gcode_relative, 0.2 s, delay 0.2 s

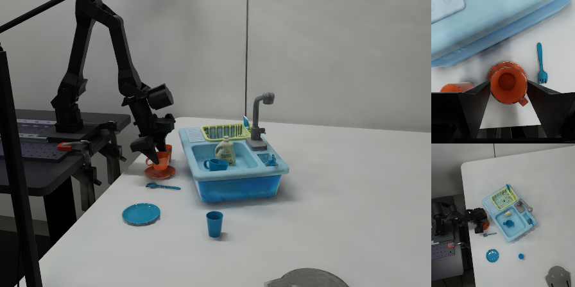R 281 33 58, 35 -2 -94, -8 -100 -1, 53. Camera 695 -1136 590, -18 91 -37, 98 20 0

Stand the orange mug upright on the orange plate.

G91 G1 X-0.3 Y0.0 Z-5.4 A0.0 B-0.3 C-0.1 S72.5
